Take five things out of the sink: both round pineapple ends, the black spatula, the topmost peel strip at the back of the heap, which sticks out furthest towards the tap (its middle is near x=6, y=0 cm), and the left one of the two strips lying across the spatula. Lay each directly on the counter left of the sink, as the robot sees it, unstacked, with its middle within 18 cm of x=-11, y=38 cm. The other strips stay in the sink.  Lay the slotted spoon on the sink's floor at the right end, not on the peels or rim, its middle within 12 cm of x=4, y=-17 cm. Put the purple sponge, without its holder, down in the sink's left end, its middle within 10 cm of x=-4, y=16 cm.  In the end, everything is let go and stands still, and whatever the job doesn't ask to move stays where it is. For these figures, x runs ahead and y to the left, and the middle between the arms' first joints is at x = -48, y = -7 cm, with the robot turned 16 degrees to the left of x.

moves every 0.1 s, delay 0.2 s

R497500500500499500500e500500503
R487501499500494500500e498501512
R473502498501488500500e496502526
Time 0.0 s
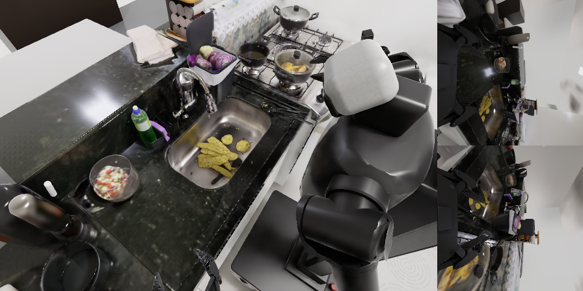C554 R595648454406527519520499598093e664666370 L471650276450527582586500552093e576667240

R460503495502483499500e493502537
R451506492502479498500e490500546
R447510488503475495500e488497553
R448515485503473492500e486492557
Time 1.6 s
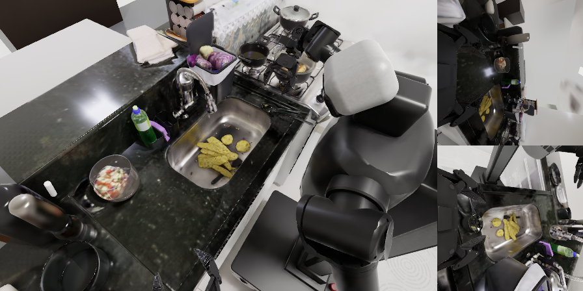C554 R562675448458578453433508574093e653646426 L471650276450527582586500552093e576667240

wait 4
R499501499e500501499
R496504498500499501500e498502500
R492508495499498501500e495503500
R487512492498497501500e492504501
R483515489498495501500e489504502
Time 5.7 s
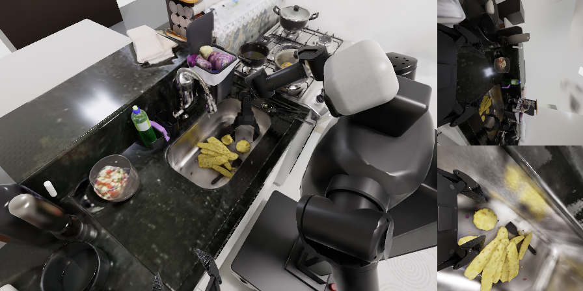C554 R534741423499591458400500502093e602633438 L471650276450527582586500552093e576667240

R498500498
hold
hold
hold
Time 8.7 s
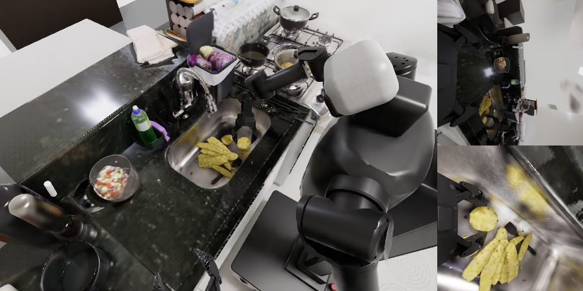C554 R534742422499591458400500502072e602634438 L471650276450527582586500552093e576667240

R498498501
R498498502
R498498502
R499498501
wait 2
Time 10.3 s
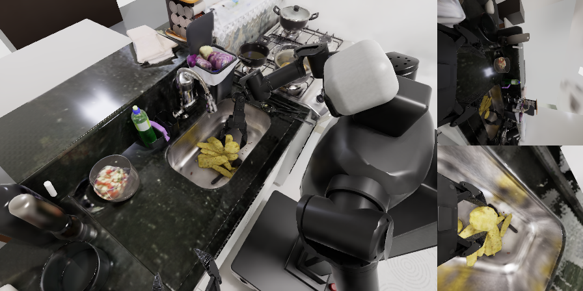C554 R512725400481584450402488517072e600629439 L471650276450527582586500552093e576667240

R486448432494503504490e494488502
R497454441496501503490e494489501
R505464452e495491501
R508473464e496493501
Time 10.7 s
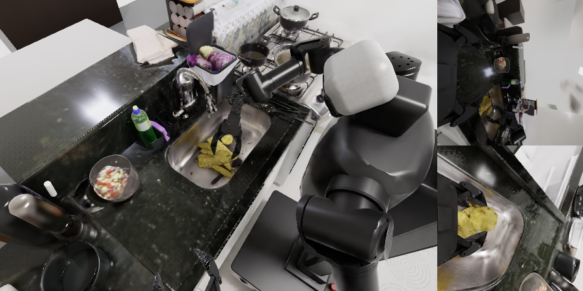C554 R504703373473579445404485525072e597625440 L471650276450527582586500552093e576667240

R506484477e497495500
R502493490e499498500
R500499497
hold
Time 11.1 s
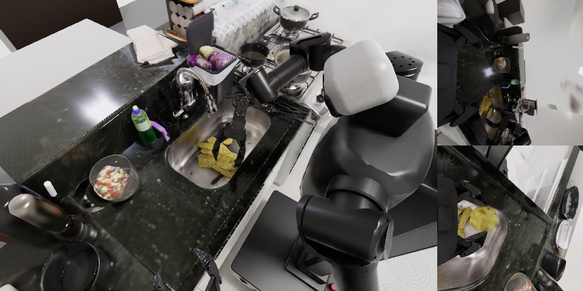C554 R506698366473579445404484524072e596623440 L471650276450527582586500552093e576667240

hold
hold
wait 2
R495500496499502500490e496502498
R482500487498505499490e484504491
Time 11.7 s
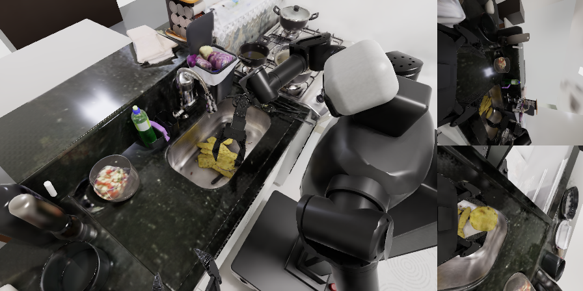C554 R506698366473579444404484524072e595623439 L471650276450527582586500552093e576667240

R466499473497508498490e469507482
R456498460496511498490e457509472
R455498449496512497490e452510464
R462499443497511495490e452509457
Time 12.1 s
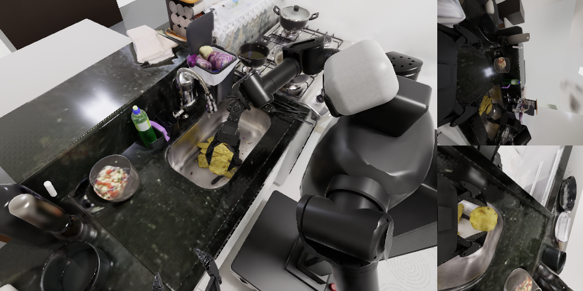C554 R491698354468577445408488538072e582626431 L471650276450527582586500552093e576667240

R471497440497510493490e456508453
R482497444498508493490e464506455
R490498454498506494490e474503463
R496499470499503496490e485501477
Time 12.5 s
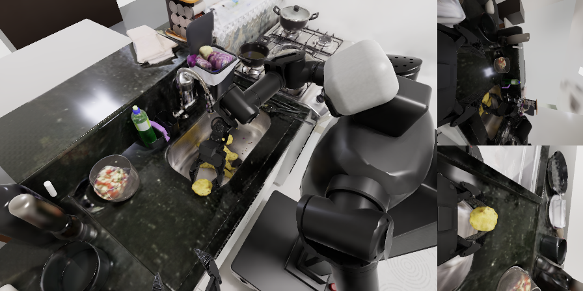C554 R481697334467578447413497549072e568628418 L471650276450527582586500552093e576667240

R497500490e494501490
R498500499
hold
hold
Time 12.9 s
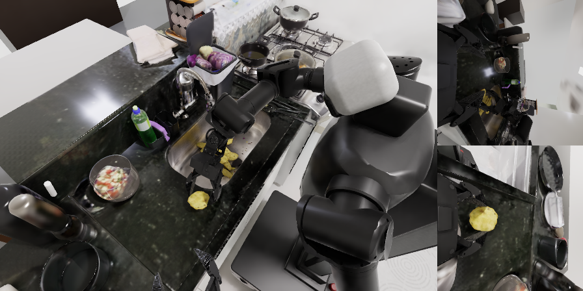C554 R480697327468579447414500551072e563629410 L471650276450527582586500552093e576667240

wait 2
R500506501
R500512501
R501512501
R502513500
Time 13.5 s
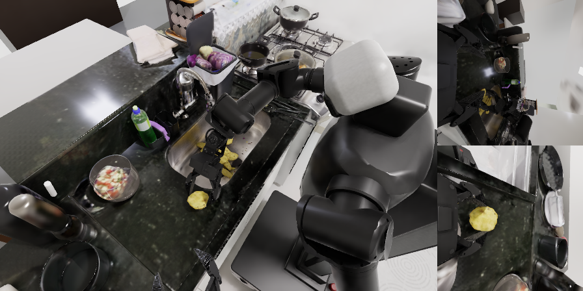C554 R479699327468579447414500552072e563630410 L471650276450527582586500552093e576667240

R501512500
R502510500
R501506500
R500505500
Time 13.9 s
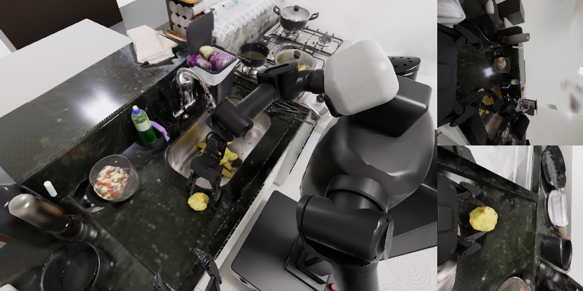C554 R480703327468579448414500552072e563631410 L471650276450527582586500552093e576667240

R501505500500500500522
R502503499500500500522
R501502500500500500519
R501501500500500500509
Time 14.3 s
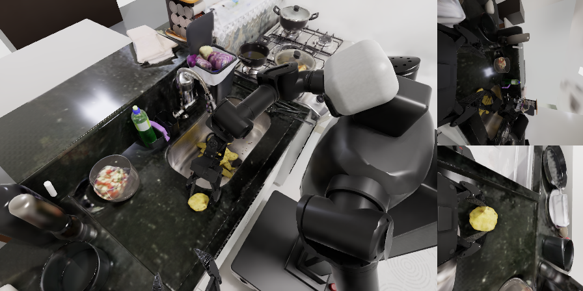C554 R479704327468579447415500552084e563632410 L471650276450527582586500552093e576667240

hold
hold
hold
hold
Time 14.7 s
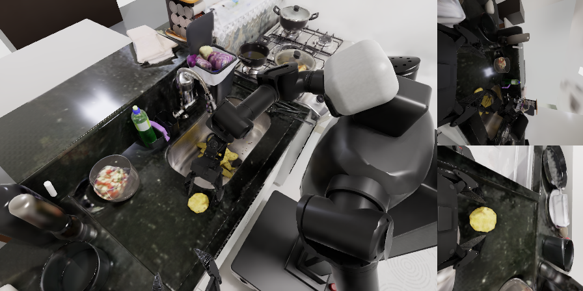C554 R480704327468579447414500552092e564632410 L471650276450527582586500552093e576667240

R501495502
R502490503
R500485505
R499483505
R500483505
R500483505
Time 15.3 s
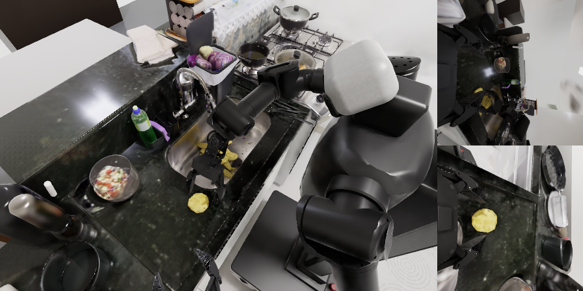C554 R481699328469579447414501552092e564630412 L471650276450527582586500552093e576667240

R499486504
R498492502
R499497501
R499498501
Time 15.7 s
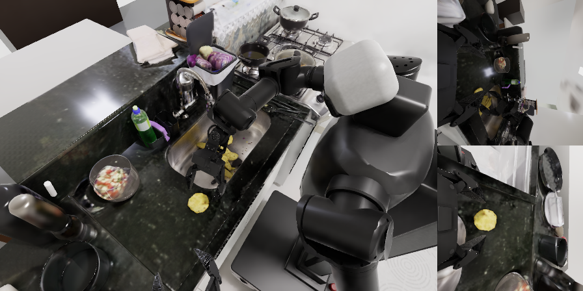C554 R481696329468579447414500552092e564629413 L471650276450527582586500552093e576667240

R499498501
R499498501
R499498501
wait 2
R499502507500501500500e504503504
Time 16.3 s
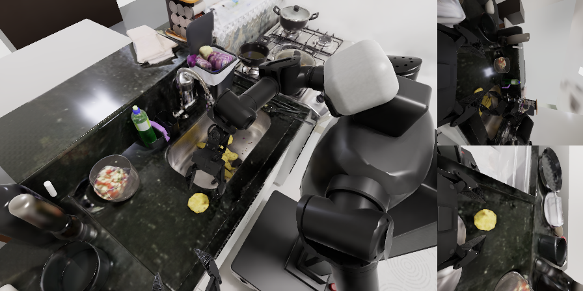C554 R481695329468579447414500552092e566629415 L471650276450527582586500552093e576667240

R500509526499505501500e515511514
R504519551499509500500e532521527
R510529574500513500500e547528534
R520535588501515500500e560529537
R532540596503516499500e569525535
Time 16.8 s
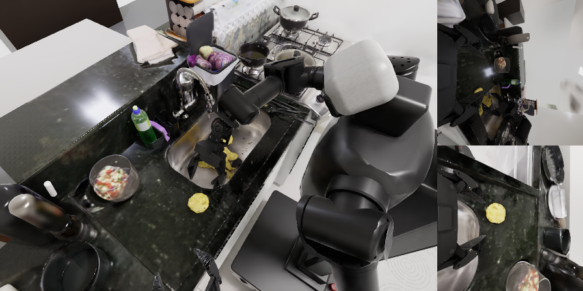C554 R483703353459578453423498563092e580636423 L471650276450527582586500552093e576667240

R541539595505515499500e570518529
R544533584507512498500e565511522
R540525565507509498500e551505515
R527514537504505499500e532501508
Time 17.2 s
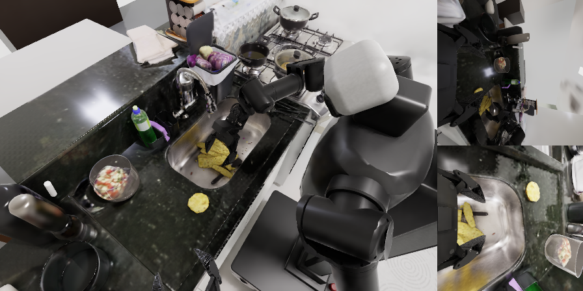C554 R498716387453582467435493576092e601642433 L471650276450527582586500552093e576667240

R512506514e514500503
R502500501
R500499498
R500500498
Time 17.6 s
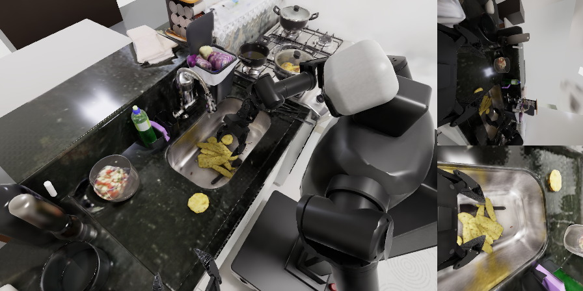C554 R505719397453584473439491579092e611642435 L471650276450527582586500552093e576667240

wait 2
R500504502e499500500
R500512511499501497500e497498501
R503525526499502494500e494495502
R503532539500503493500e492492503
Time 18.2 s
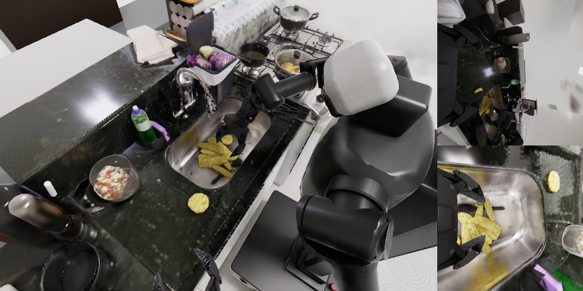C554 R505721398454584472439493579092e611642436 L471650276450527582586500552093e576667240

R506537549501503493500e491491503
R508535558501503493500e491490503
R512531563502504493500e491489503
R512523561503504494500e492490503
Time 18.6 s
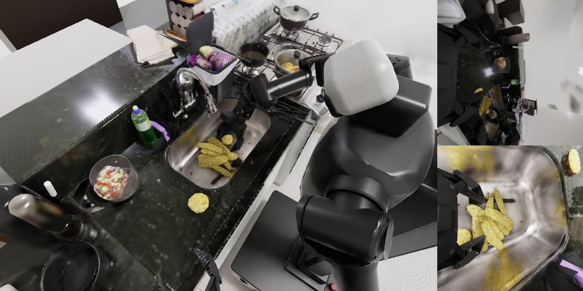C554 R507734415460587472441499581092e608639437 L471650276450527582586500552093e576667240

R512516550503502495500e493492502
R507509532503501497500e495495501
R503504513e498498500
hold
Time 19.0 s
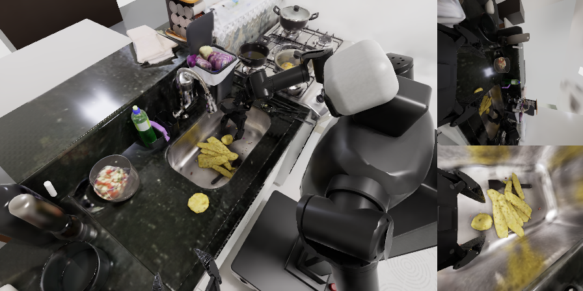C554 R512740435465591477444500583092e606636438 L471650276450527582586500552093e576667240

hold
hold
hold
hold
hold
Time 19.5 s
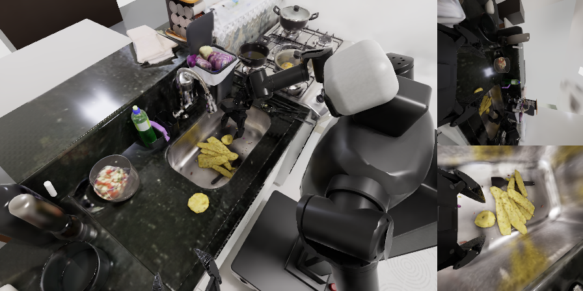C554 R512740436465591477444500583092e605636438 L471650276450527582586500552093e576667240

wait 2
R499506501500500500494
R499512501500500500494
R501510500499501500495
R502511499
R500512500
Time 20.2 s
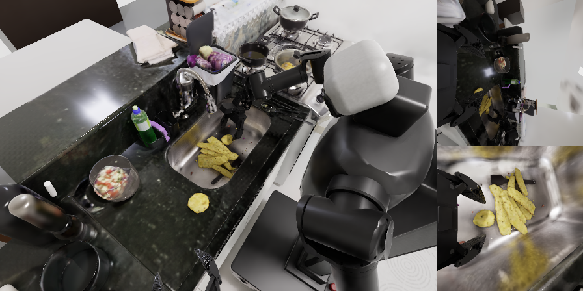C554 R512744436465591476444500583087e604637436 L471650276450527582586500552093e576667240

R500514500
R501513500
R502512500
R501511500
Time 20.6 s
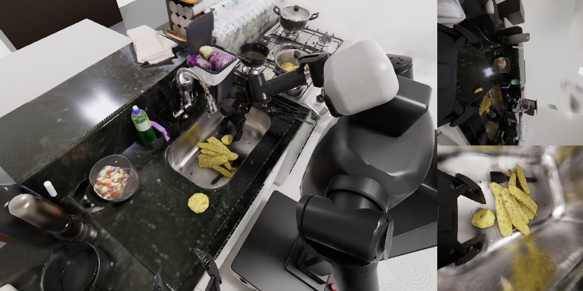C554 R511748436464590476445500583087e603640435 L471650276450527582586500552093e576667240

R501507500500500500460
R502503500500500500460
R502501500500500500460
R501501500500500500472
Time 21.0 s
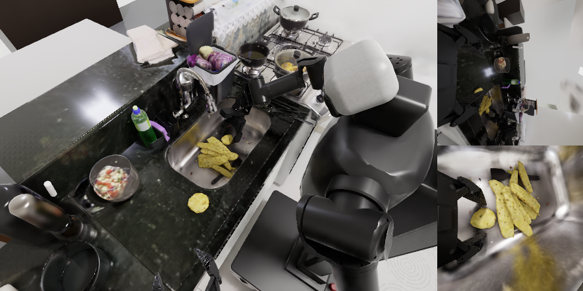C554 R511750436464590476444500583063e602641434 L471650276450527582586500552093e576667240

R501501500500500500475
R502501501500500499475
R502501501500500499475
R501495501
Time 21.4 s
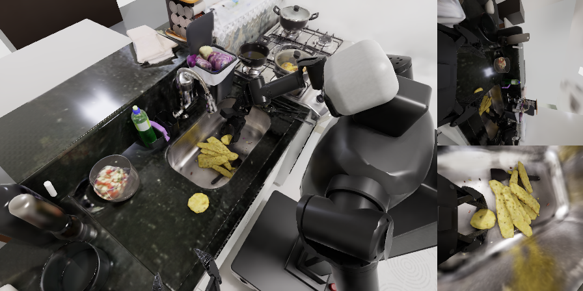C554 R511750435464590476444500583061e602641434 L471650276450527582586500552093e576667240

R501489501
R499484501
R498482501
R497482500
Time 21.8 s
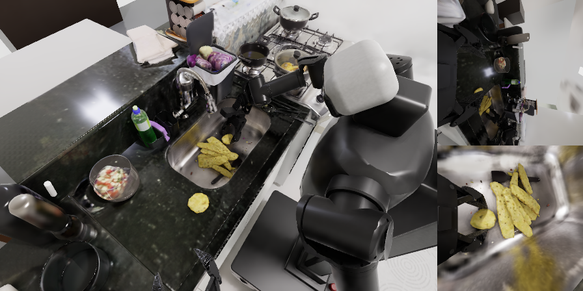C554 R512748436466591476444501583061e603639435 L471650276450527582586500552093e576667240

R497481501
R497483501
R497489501
R497495500
